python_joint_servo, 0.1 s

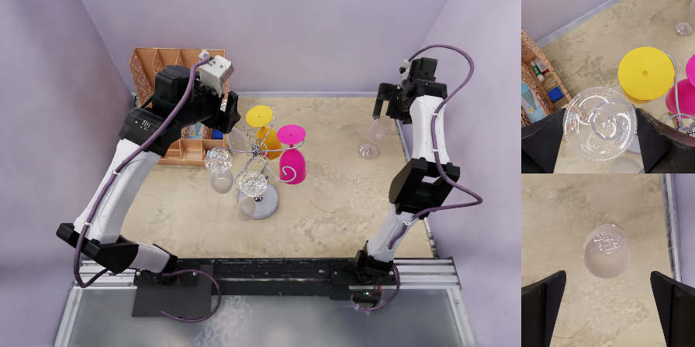R joints -14 110 112 -57 0 0, 456 -413 219, 56 -13 -82, -23 -97 -1, 88. L joints -29 82 103 -47 7 4, 338 101 392, 73 -53 -43, -59 -80 -2, 69. Camera -161 11 951, 49 0 -87, 0 -100 0
right.servo_j([-0.241, 1.921, 1.963, -0.989, -0.008, -0.003])
right.gripper.move(0.088)
left.servo_j([-0.501, 1.427, 1.803, -0.815, 0.114, 0.070])
left.gripper.move(0.069)

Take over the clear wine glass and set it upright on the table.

right.gripper.move(0.089)
left.servo_j([-0.499, 1.427, 1.797, -0.803, 0.111, 0.070])
left.gripper.move(0.029)
